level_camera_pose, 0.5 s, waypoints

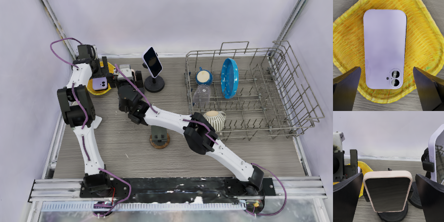R -186 741 620, -9 -10 99, 100 2 10, 87. L -375 899 732, -11 79 61, 98 0 18, 86. Camera 968, -1 87 50, 100 1 0
R454685405491490599600502510087 L406725433489579561598500518086

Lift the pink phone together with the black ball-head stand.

R453687407488492599599500512087 L406722433490578561598499518087
